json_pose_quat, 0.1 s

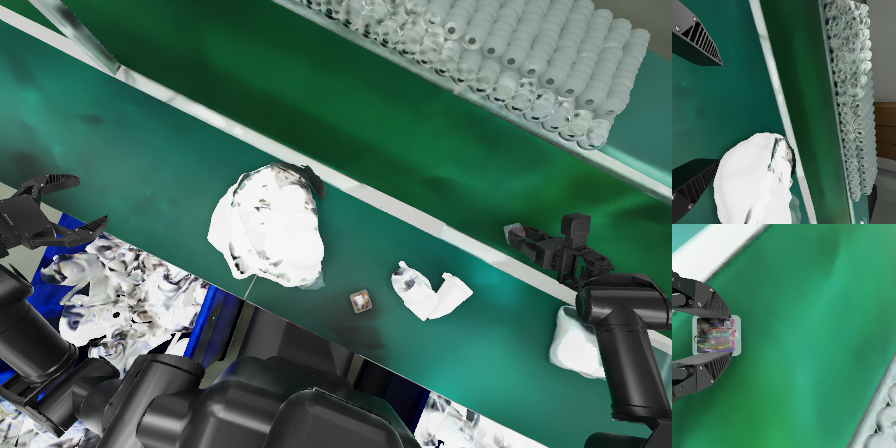R 550 -444 50, 42 28 -86, 56 -83 0, 36. L 263 533 215, 70 -43 -57, -52 -86 2, 94. Camera 277 92 880, 15 -5 -99, 33 -94 9
{"right": {"position": [0.550, -0.444, 0.050], "rotation": [0.078, -0.924, -0.281, -0.249], "gripper": 0.036}, "left": {"position": [0.263, 0.533, 0.215], "rotation": [0.132, 0.855, -0.233, 0.444], "gripper": 0.094}}

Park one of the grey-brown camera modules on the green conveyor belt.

{"right": {"position": [0.551, -0.447, 0.029], "rotation": [0.076, -0.925, -0.278, -0.246], "gripper": 0.022}}
